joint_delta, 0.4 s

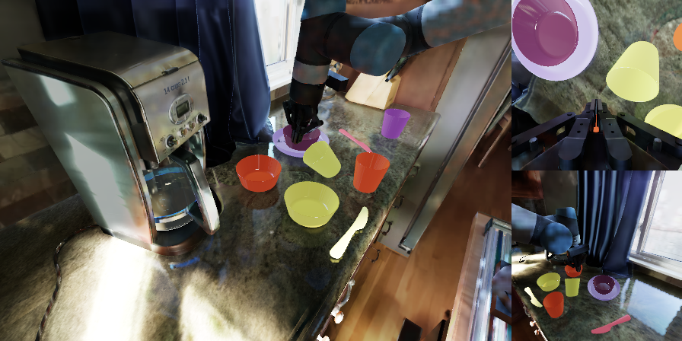R joints -192 -82 109 -124 -90 93, 554 21 112, 12 -3 -99, -96 26 -12, 1. Camera 251 516 429, 54 -59 -60, -74 -67 -1

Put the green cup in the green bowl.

R530499470568426628541
